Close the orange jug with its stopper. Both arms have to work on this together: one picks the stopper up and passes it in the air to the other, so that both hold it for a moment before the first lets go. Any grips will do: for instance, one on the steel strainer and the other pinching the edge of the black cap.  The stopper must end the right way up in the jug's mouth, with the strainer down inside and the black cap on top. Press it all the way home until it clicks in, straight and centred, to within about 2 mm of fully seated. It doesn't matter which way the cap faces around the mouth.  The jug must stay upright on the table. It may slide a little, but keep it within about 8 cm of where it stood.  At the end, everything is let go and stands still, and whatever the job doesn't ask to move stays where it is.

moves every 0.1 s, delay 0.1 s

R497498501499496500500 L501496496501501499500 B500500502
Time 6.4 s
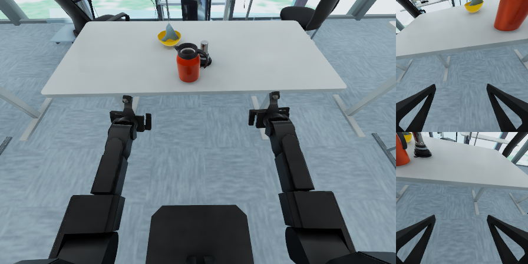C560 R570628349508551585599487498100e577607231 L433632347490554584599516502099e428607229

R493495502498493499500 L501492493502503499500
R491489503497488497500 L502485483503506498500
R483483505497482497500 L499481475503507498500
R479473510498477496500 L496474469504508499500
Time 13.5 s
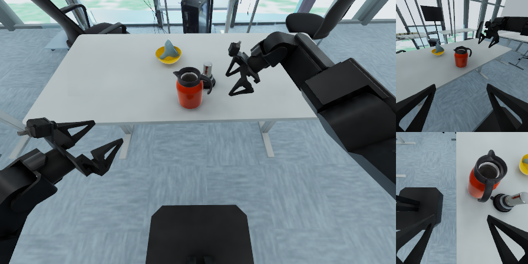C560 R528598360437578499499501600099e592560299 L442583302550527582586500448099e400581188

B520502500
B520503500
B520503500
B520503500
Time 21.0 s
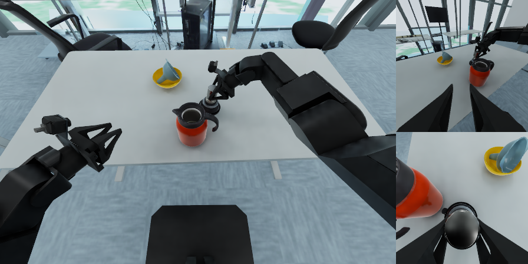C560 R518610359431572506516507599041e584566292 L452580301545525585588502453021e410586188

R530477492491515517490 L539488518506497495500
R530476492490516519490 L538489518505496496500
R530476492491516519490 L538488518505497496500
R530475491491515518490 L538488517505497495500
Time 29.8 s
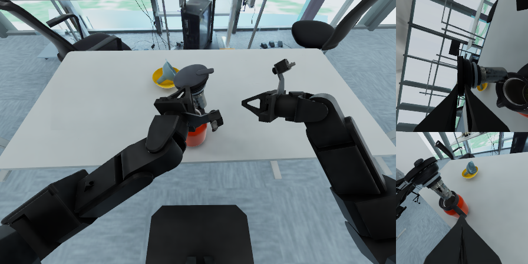C560 R535583320432554549571533562000e611587239 L497567319524502597518598494013e413589252

R490499489508490476500 L498497492505500517490
R490498490506491481500 L499502495504500511490
R491496493506492485500 L500506496503500506490
R497497498505495489500 L498514498500499504490
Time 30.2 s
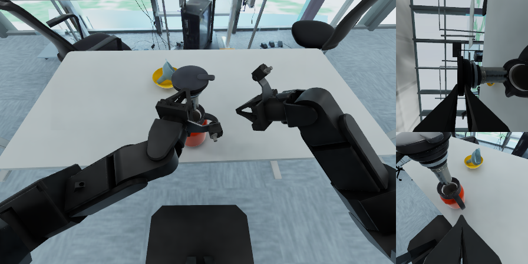C560 R531585315444568546569508572000e613584245 L496566317523499597501600500013e410586255

R498496499504497493500 L498518500
R502497502503499495500e507489511 L497516501
R501496503e507490510 L497514500
R503495505 L498512498
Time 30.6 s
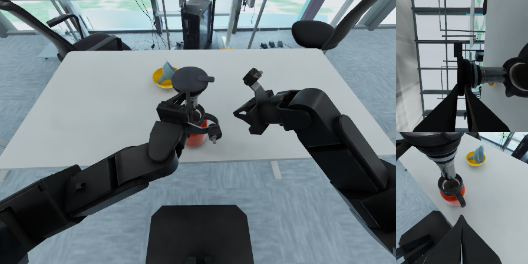C560 R530585314447571546567502574000e614582248 L496568318523499597500600501013e410585255

R501495504 L499510498
R501495504 L499510498
R501495504 L498510498
R501497503 L499508498
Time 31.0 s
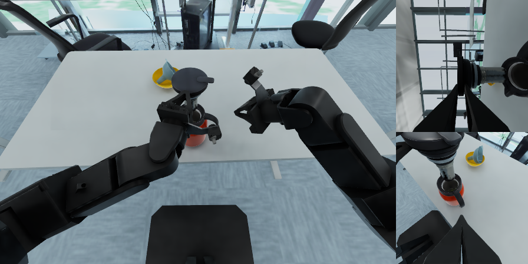C560 R530584315447570547567501574000e614581249 L496569317523499597500600501013e410585254

R501499502 L499505499
hold
hold
hold
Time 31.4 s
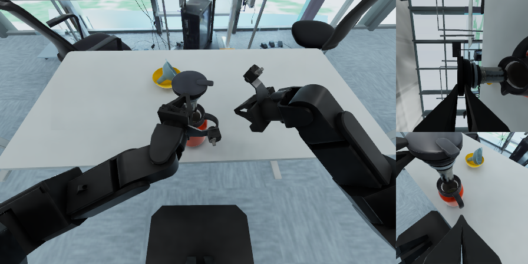C560 R530584315447570547567500575000e614581249 L496570317523500597499600500013e410586253

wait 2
L500505500
L500509499
L501520499
L501527499
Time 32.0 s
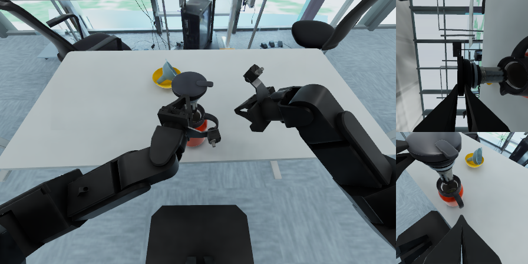C560 R530584315447570547567500575000e615581249 L496572317523498597501600501013e409587252

L500534500
L499536500499501501490
L499535500
L499534501
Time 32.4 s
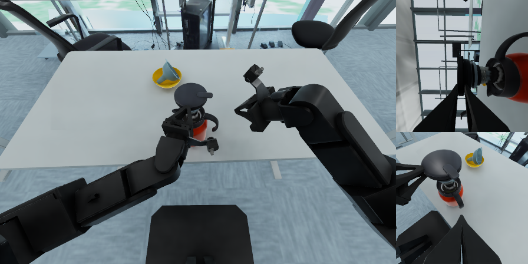C560 R530584315447570547567500575000e615581249 L496584317524499597501600501013e409588248

L500528501
L500524501
L501520500
L502518500
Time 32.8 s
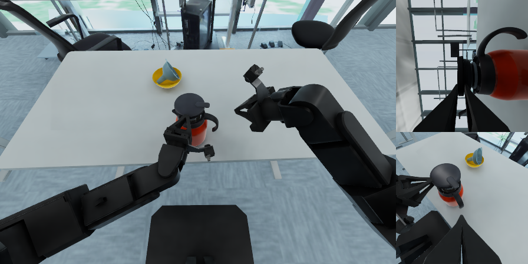C560 R530584315447570547567500575000e615581249 L495594317523499597499600501013e409589245

L503514500
L504511500
L504508500
L504506500
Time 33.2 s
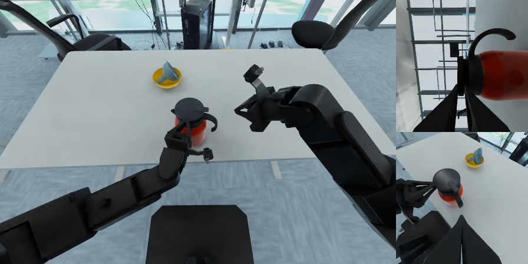C560 R530584315447570547567500575000e615581249 L495598317523499597499600501013e410590244

L504503500
L504501500
L504501500
L504501500
L503501500
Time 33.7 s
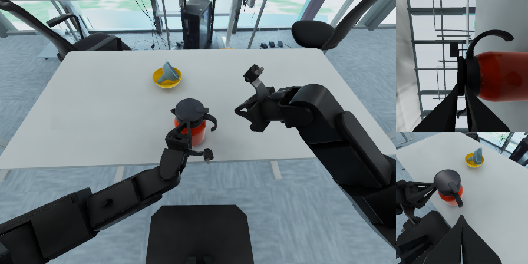C560 R530584315447570547567500575000e615581249 L495598317523499597500600501013e410590244

hold
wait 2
L500499500500500500514
L499497500500500500509
R494500502498500499500 L498497499500500500506
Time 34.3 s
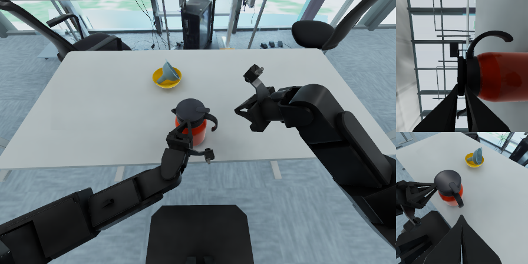C560 R530584315447570547567500575000e614581251 L496597317523498597501600501020e411590244

R487499505497500497500 L498500497
R469497512496500496500e477497541 L496500491
R457498516494500494500e466495554 L495502485
R450501518493498491500 L493502475
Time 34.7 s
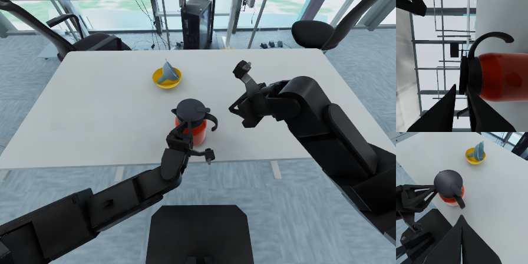C560 R524584317452577543568501573000e608580259 L496598315524499597501600501020e410590243

R447504519492499492500 L490500471
R447515518492499493500e453488547 L490499471500501500530
R451521519493500494500e460483541 L491498473500501500530
R469530514495500493500 L492499479500500500518
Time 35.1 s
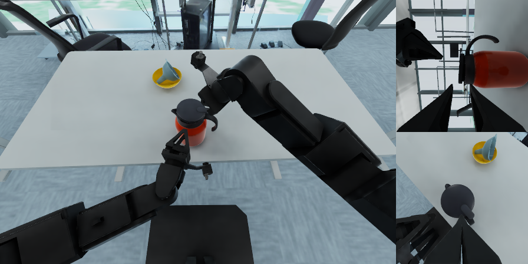C560 R503587325462586534567500574000e590577280 L493598304524499597500600501047e407590236

R476535509496500496500 L494499483
R488531502497500498500e493497506 L496499491
R494525500e500494505 L496498496
R503521497 L496498499
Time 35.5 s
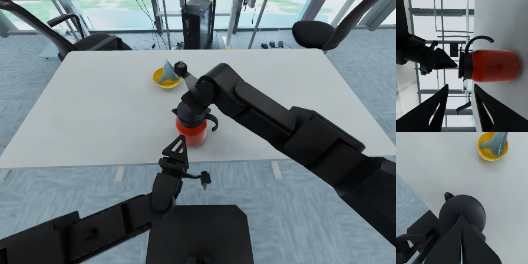C560 R495596327462587531566502575000e585574285 L492599300524500597501600500049e405589233

R510522499 L497498499
R514531495498502497500 L497498499
R517538493497502497500e514502492 L497498499
R519547488495502496500e516504489 L497499499
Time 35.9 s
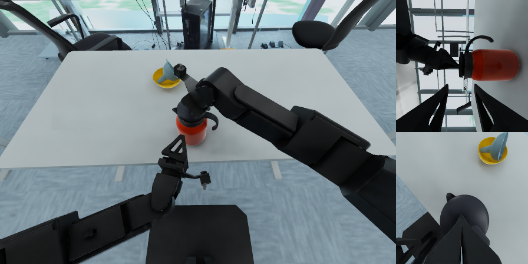C560 R496596329460585536566499575000e586573285 L492598300524499597501600501049e405589233

R500500500500500500500 L500500500 B500500500
R500500500500500500500 L500500500
R496498501
R497501499
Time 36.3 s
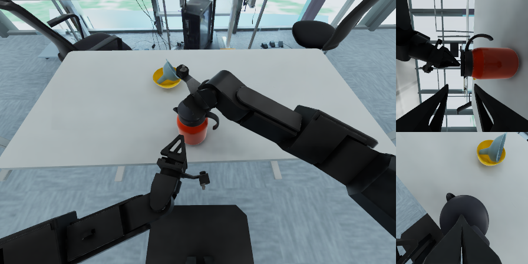C560 R497597329459583537566499575000e588571285 L492598300524499597500600501049e404589233

R497501499
R497501500
R497501499
R498491499
R499482498
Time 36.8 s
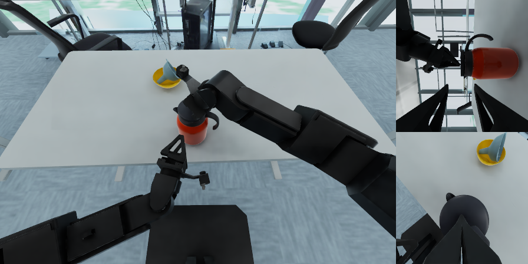C560 R497597329460584536567499575000e588571286 L492598300524499597500600501049e404589233

R505467494501499501540
R509454488502499502540e514477511
R511460489503499503540e518475510
R514475491504498500521
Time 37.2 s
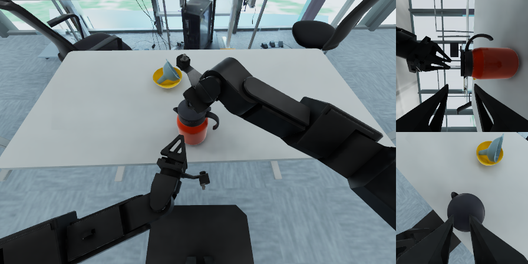C560 R499586326460584535567501574036e589567288 L492598300524499597500600501049e404589233

R509494491501499500508
R502499493e506495500
R502501496e504496501
R503500498
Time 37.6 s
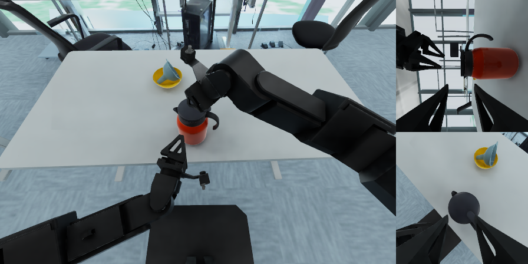C560 R501583324459584536567500574050e593563290 L492598300524499597500600501049e404589233

R503497500
R503497500
R503498500
R501498500
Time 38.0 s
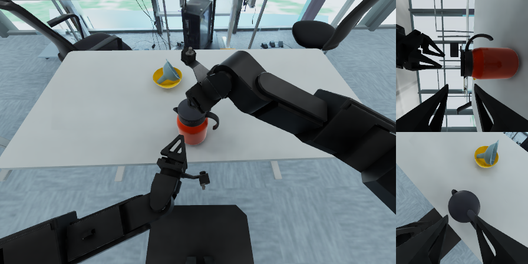C560 R502582324459584537567500574050e594562290 L492598300524499597500600501049e404589233

hold
hold
hold
hold
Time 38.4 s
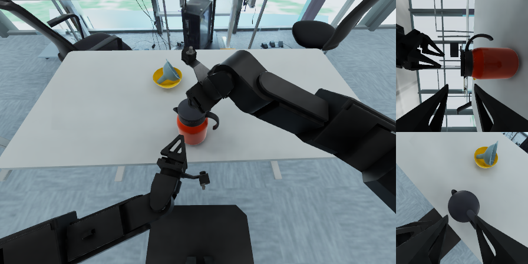C560 R502582324459584537567500575050e594562290 L492598300524499597500600501049e404589233

hold
hold
hold
hold
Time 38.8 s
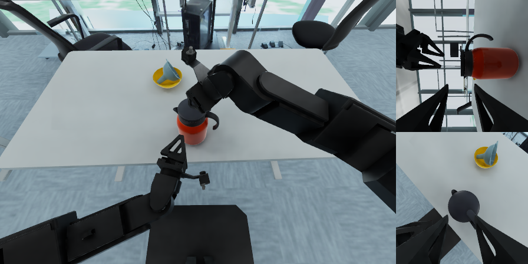C560 R502582324459584537567500575050e594562290 L492598300524499597500600501049e404589233

hold
hold
hold
hold
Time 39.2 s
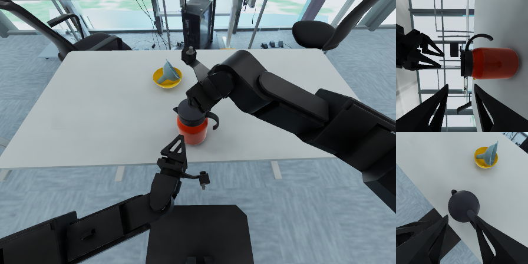C560 R502582324459584537567500575050e594562290 L492598300524499597500600501049e404589233

hold
hold
hold
hold
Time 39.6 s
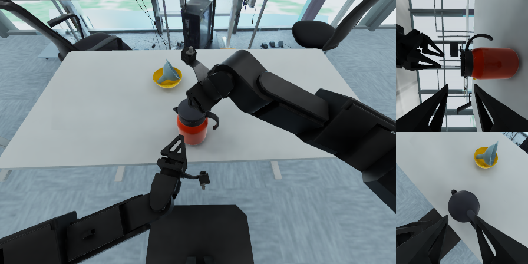C560 R502582324459584537567500575050e594562290 L492598300524499597500600501049e404589233

done
